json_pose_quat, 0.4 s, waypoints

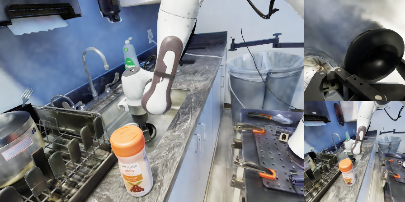R 606 -26 27, 9 -12 -99, -61 78 -15, 83. Camera 267 524 542, 39 -80 -46, -92 -36 -15
{"arm": {"position": [0.606, -0.026, 0.027], "rotation": [0.020, -0.325, 0.943, -0.073], "gripper": 0.083}}

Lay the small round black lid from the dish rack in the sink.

{"arm": {"position": [0.614, -0.027, 0.021], "rotation": [0.025, -0.328, 0.941, -0.082], "gripper": 0.043}}
